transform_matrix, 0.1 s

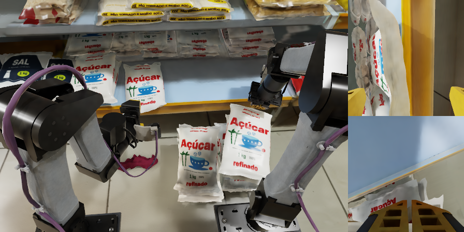R 363 -342 5, 15 -5 -99, -40 -92 -2, 0. L 336 80 21, 86 -34 -38, -41 0 -91, 79. Camera -49 -7 603, 54 -4 -84, -7 -100 1
right matrix: 0.902 -0.403 0.155 0.363 -0.400 -0.915 -0.049 -0.342 0.161 -0.018 -0.987 0.005; gripper: 0.000
left matrix: -0.307 -0.409 0.860 0.336 -0.941 -0.003 -0.338 0.080 0.141 -0.913 -0.384 0.021; gripper: 0.079

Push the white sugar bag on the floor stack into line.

right matrix: 0.902 -0.419 0.098 0.342 -0.417 -0.908 -0.048 -0.332 0.109 0.003 -0.994 -0.005
left matrix: -0.304 -0.408 0.861 0.336 -0.942 -0.005 -0.335 0.080 0.141 -0.913 -0.383 0.021; gripper: 0.078
